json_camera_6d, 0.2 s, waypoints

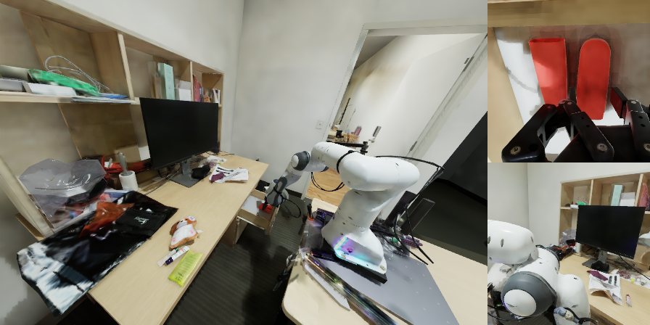R 191 417 1270, -21 79 58, -47 44 -77, 48. Camera 554, 12 -90 -42
{"arm": {"position": [0.191, 0.417, 1.270], "rotation": [0.855, 0.438, -0.278, -0.472, 0.436, -0.766], "gripper": 0.048}}

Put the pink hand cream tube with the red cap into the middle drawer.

{"arm": {"position": [0.195, 0.399, 1.260], "rotation": [0.858, 0.434, -0.275, -0.466, 0.430, -0.774], "gripper": 0.048}}
